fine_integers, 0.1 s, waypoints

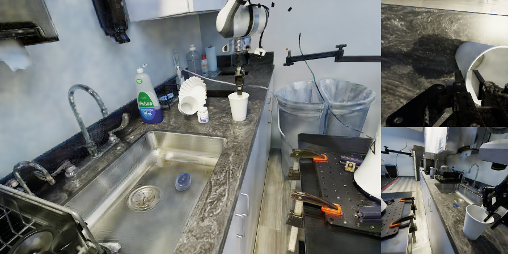R 432 -337 258, -1 16 -99, -4 99 16, 18. Camera 275 538 569, 39 -80 -46, -92 -37 -14
43229,-33708,25806,578,-31278,-2443,1848

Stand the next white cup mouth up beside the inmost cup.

43611,-34113,28640,589,-31278,-2212,1794
